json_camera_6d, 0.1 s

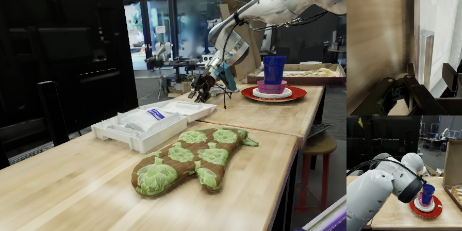R 83 -64 919, -55 75 -36, -42 -62 -66, 44. Camera 270, -8 -94 -32
{"arm": {"position": [0.083, -0.064, 0.919], "rotation": [0.721, 0.217, -0.658, -0.418, -0.622, -0.662], "gripper": 0.044}}

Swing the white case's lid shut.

{"arm": {"position": [0.069, -0.067, 0.914], "rotation": [0.709, 0.261, -0.655, -0.401, -0.615, -0.679], "gripper": 0.044}}
